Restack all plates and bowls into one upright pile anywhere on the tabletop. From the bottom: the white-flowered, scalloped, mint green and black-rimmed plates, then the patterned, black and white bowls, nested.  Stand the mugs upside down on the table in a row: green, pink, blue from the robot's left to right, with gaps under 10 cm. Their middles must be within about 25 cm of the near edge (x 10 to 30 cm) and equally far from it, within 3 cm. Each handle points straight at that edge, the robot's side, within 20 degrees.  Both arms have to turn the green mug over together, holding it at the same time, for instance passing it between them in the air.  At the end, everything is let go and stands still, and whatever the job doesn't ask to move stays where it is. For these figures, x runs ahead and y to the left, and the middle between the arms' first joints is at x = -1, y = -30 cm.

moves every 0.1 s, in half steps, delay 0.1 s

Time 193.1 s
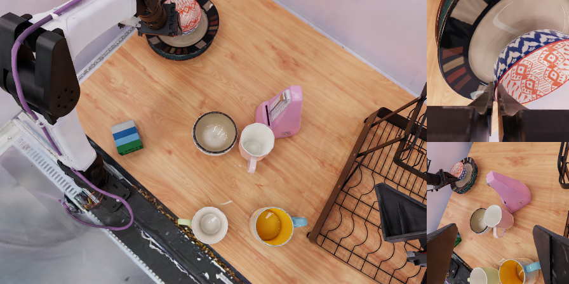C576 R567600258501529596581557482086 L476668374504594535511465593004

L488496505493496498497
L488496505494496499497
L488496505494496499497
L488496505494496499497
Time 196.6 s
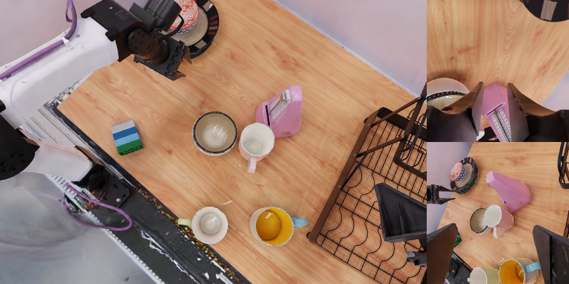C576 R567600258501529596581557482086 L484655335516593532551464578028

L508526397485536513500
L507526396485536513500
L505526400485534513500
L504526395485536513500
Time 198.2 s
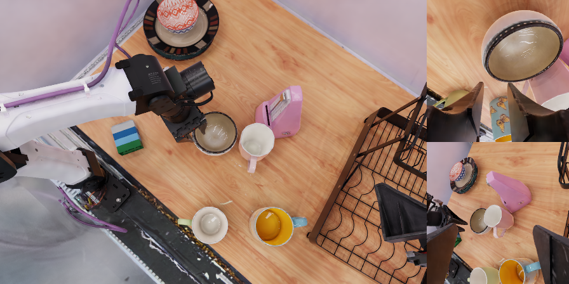C576 R567600258501529596581557482086 L490663297515598509584482551028

L498538488497506503500
L498538488497506503500
L499532490497506503500
L498530488498506504500
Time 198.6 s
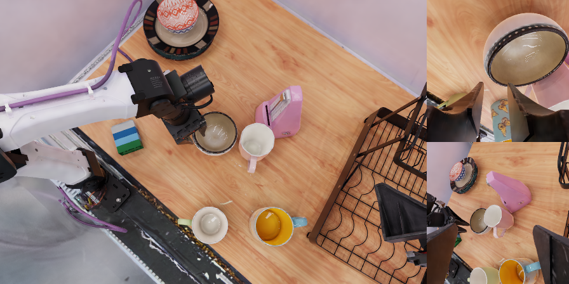C576 R567600258501529596581557482086 L490666297515598509584482551028

L498524488498506504500
L497524490497506505500
L494524490497506505500
L494524490497504505500
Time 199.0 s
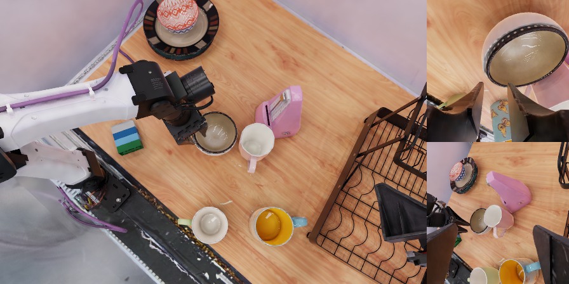C576 R567600258501529596581557482086 L491666297516598509584482550028

L494522490497504505500
L496512493
L500504497
hold
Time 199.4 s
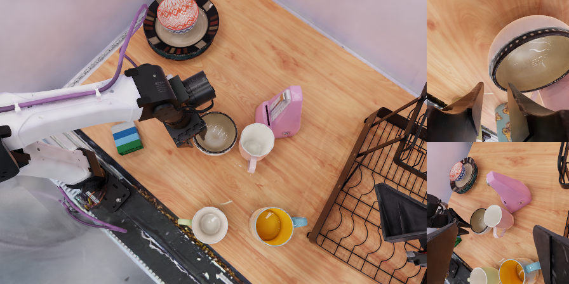C576 R567600258501529596581557482086 L490669296514599507586484549028

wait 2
L502506499500500503500
L502510499498500504500
L504516499498500507500
L506516501498500507500
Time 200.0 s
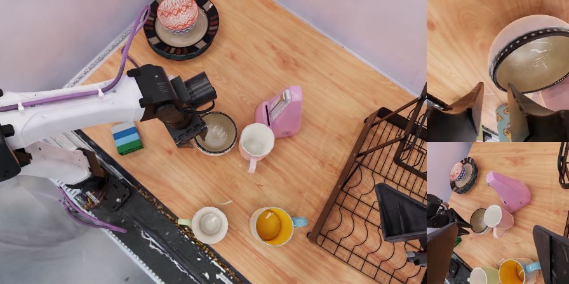C576 R567600258501529596581557482086 L490670295513599507586486549028

L507508502
L505500503
L507492505
L507490505
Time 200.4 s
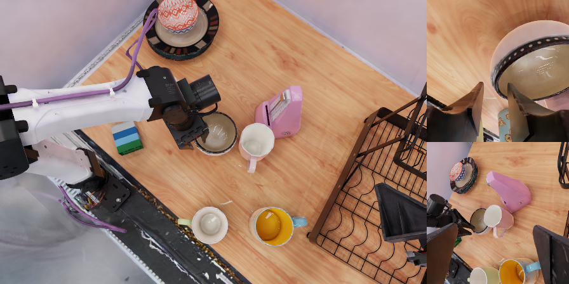C576 R567600258501529596581557482086 L490673295509599505587489548028

L507490505
L507490505
L507490505500498497472
L507490505500498497472
L507492505500498497482
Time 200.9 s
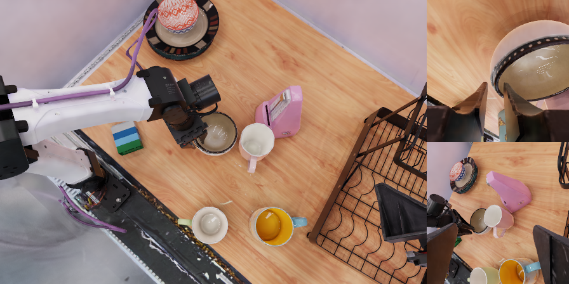C576 R567600258501529596581557482086 L490672295510599505587489548011

L504494502
L505494503
L505494503
L504494505
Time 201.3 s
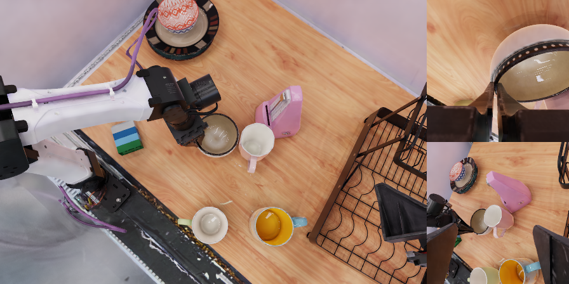C576 R567600258501529596581557482086 L490672295510599505587489548003

L504496505
L503498503
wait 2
L503478500
L503456500
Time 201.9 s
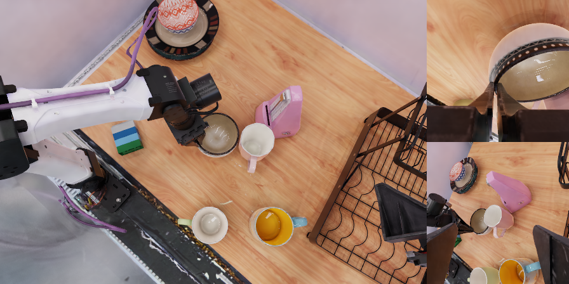C576 R567600258501529596581557482086 L491671295510599505587489548003

L503436500
L499428498
L492428496
L486428493
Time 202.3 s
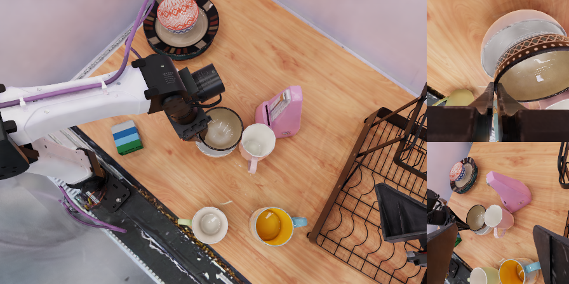C576 R567600258501529596581557482086 L493662296512599506587487548003

L486448493
L486470493
L484490493
L485496492
